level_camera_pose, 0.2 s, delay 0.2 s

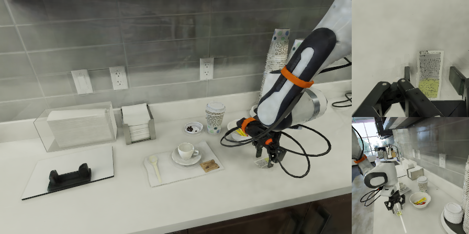R 315 512 564, 3 100 -1, -35 2 94, 59. Camera 527, -2 48 88, 100 5 0
R579628391503600499465502594059

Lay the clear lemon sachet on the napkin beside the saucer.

R578630391500600499465501594058
